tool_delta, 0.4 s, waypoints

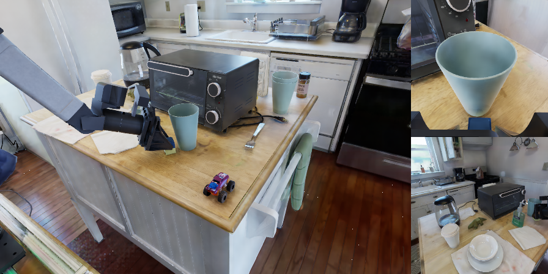R -137 391 580, 85 42 32, 35 0 -94, 52. Camera 423, -3 54 84, 100 5 0

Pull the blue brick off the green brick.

R500500500500500500463
